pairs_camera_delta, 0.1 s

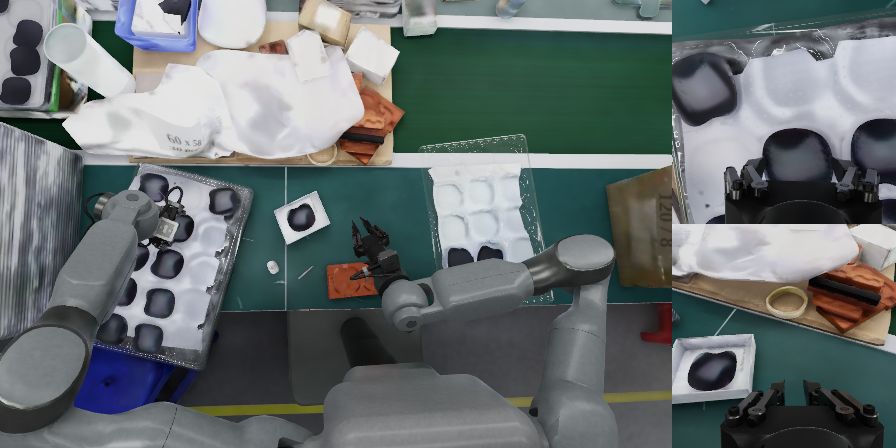R 58 -7 1029, -30 -57 77, 92 -38 8, 23. L -416 11 1016, -5 8 100, -35 93 -9, 76. Camera 1128, 5 -8 -100

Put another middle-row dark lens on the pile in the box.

R: position x=+0 y=+0 z=+0 rotation rx=+0.0 ry=-0.1 rz=+0.1 grip=+1 | L: grip=-13
